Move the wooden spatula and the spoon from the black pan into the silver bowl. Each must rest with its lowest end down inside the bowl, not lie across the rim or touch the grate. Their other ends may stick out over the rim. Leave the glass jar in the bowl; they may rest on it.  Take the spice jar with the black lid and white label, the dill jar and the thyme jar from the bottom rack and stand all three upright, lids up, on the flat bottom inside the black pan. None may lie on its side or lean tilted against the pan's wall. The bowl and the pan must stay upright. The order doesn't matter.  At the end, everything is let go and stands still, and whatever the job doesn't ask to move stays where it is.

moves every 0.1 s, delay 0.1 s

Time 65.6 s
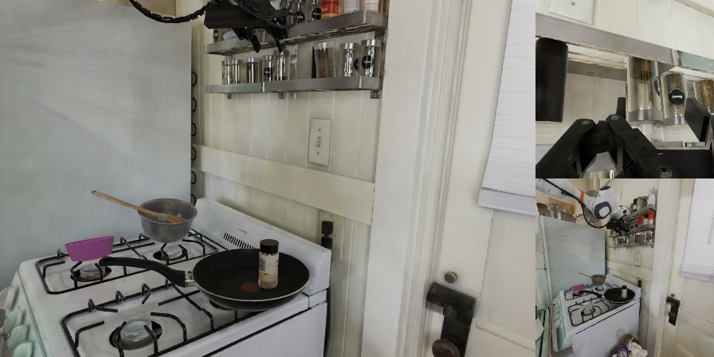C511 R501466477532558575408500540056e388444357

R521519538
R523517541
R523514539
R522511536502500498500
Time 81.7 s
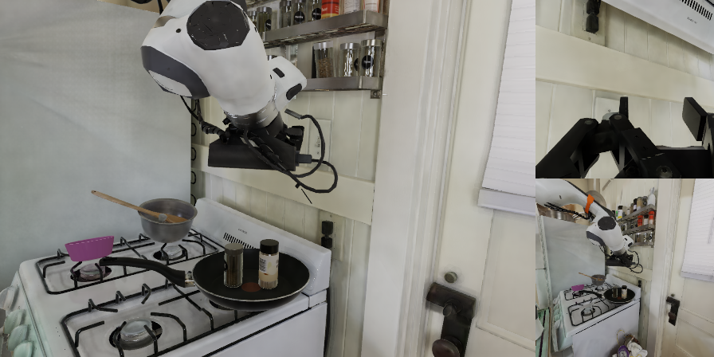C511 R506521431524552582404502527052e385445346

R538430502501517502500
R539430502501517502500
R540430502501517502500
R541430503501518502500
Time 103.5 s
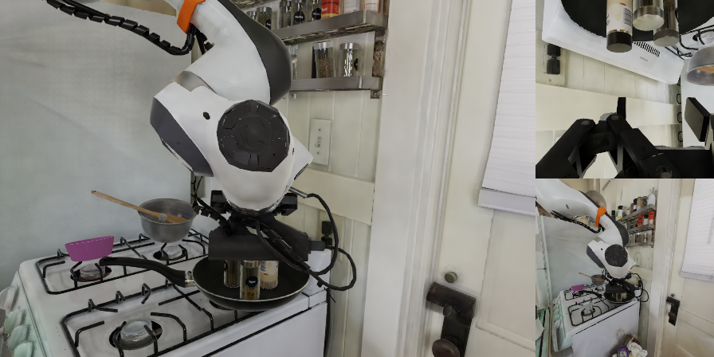C511 R496548412498548588400500498056e400445354

R499497500
hold
hold
R501502501
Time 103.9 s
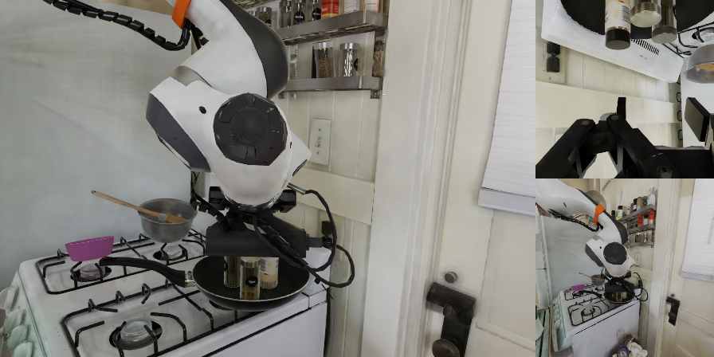C511 R495547412498547588400500498056e398445354

R501502501
R502502500
R502502500
R502502499
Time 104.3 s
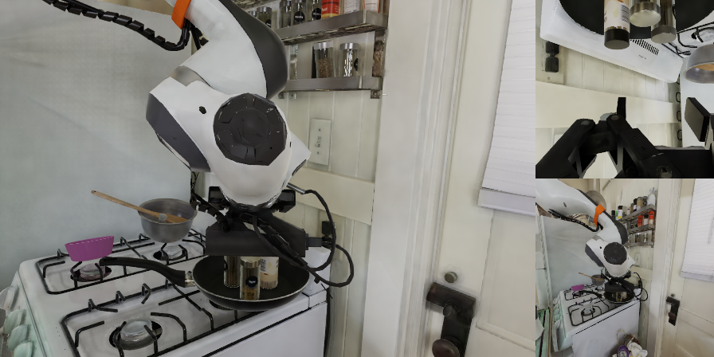C511 R495547412498548588400500498056e398445354

R501502500
R501501500
hold
hold
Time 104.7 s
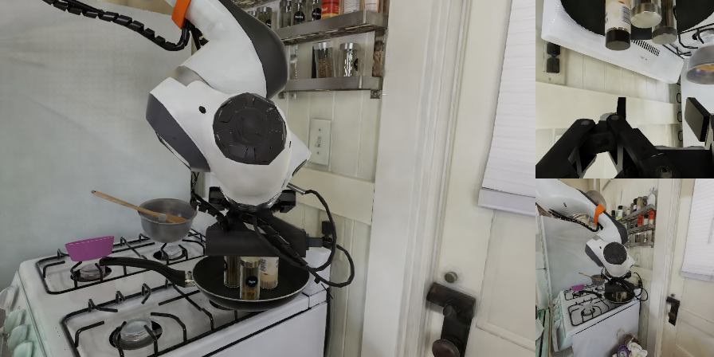C511 R495547412499548588400500498056e398445354

hold
hold
hold
hold
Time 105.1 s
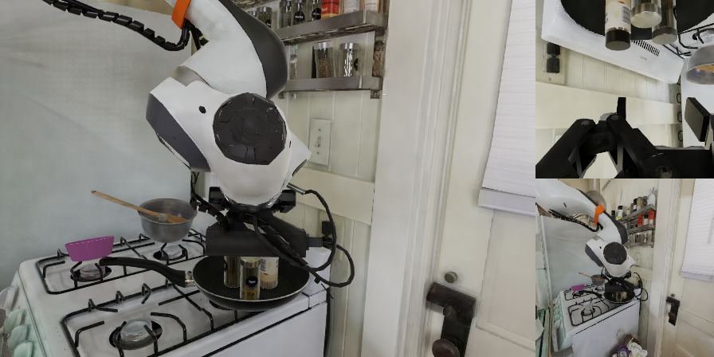C511 R495547412499548588400500498056e398445354

hold
hold
hold
hold
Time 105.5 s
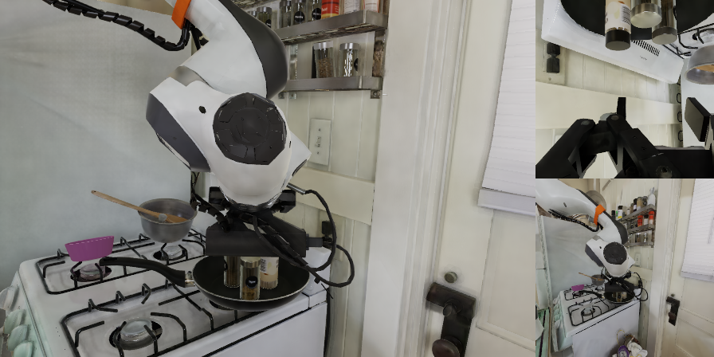C511 R495547412499548588400500498056e398445354

hold
hold
hold
hold
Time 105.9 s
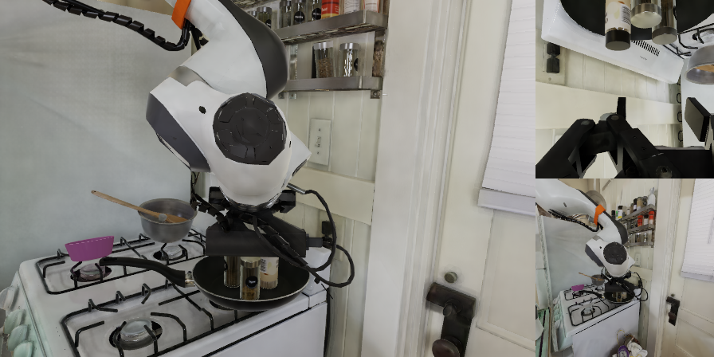C511 R495547412499548588400500498056e398445354

done
